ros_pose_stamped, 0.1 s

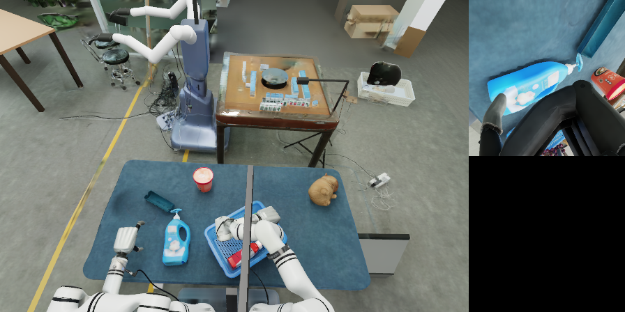R 424 -155 147, 27 4 -96, 47 -88 10, 39, tips 2 90 127, -12 122 156, -15 76 85, -31 80 76, -49 80 72. L 322 414 172, 42 -37 -82, 89 1 45, 96, tips 7 64 141, 20 153 141, 24 82 98, 35 81 74, 51 81 66. Camera -63 19 1266, 62 -1 -79, 1 -100 3
right_pose: {position: {x: 0.4239, y: -0.1552, z: 0.1474}, orientation: {x: 0.959, y: 0.248, z: 0.136, w: 0.015}}
right_gripper: {position: 0.0387}
right_thumb: {thumb_x: 0.0016, thumb_y: 0.0904, thumb_z: 0.1269}
right_index: {index_x: -0.0120, index_y: 0.1221, index_z: 0.1556}
right_middle: {middle_x: -0.0147, middle_y: 0.0764, middle_z: 0.0854}
right_ring: {ring_x: -0.0308, ring_y: 0.0803, ring_z: 0.0759}
right_little: {little_x: -0.0486, little_y: 0.0802, little_z: 0.0717}
left_pose: {position: {x: 0.3220, y: 0.4145, z: 0.1720}, orientation: {x: 0.702, y: 0.648, z: 0.030, w: 0.294}}
left_gripper: {position: 0.0960}
left_thumb: {thumb_x: 0.0071, thumb_y: 0.0644, thumb_z: 0.1412}
left_index: {index_x: 0.0201, index_y: 0.1530, index_z: 0.1414}
left_middle: {middle_x: 0.0237, middle_y: 0.0824, middle_z: 0.0985}
left_ring: {ring_x: 0.0345, ring_y: 0.0808, ring_z: 0.0744}
left_little: {little_x: 0.0509, little_y: 0.0812, little_z: 0.0661}

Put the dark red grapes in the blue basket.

right_pose: {position: {x: 0.4228, y: -0.1455, z: 0.1148}, orientation: {x: 0.948, y: 0.280, z: 0.151, w: 0.018}}
right_gripper: {position: 0.0000}
right_thumb: {thumb_x: 0.0015, thumb_y: 0.0899, thumb_z: 0.1276}
right_index: {index_x: -0.0120, index_y: 0.1223, index_z: 0.1556}
